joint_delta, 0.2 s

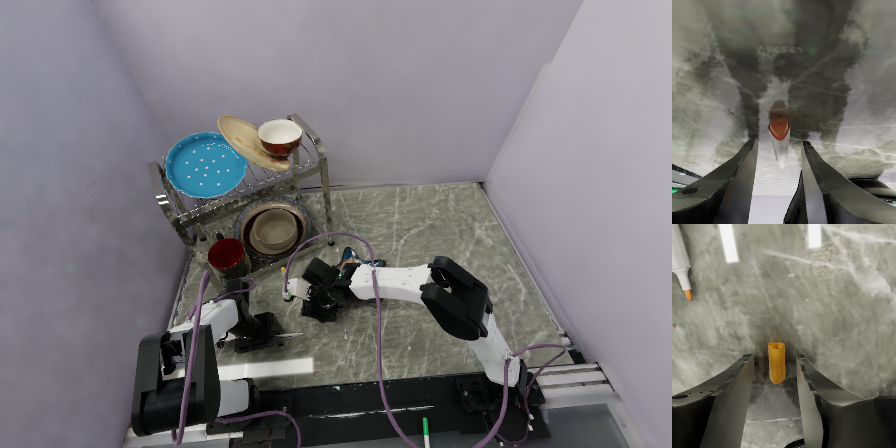R joints 58 127 90 -27 -13 -24, 239 126 17, 4 50 -86, 100 -8 0, 37. L joints 5 81 30 -40 12 -87, 180 252 11, 1 -22 -98, 100 5 0, 37. Camera -97 78 850, 63 -2 -78, -7 -100 -3

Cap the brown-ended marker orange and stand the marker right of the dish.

R499501499498500500501 L500502502499492498499
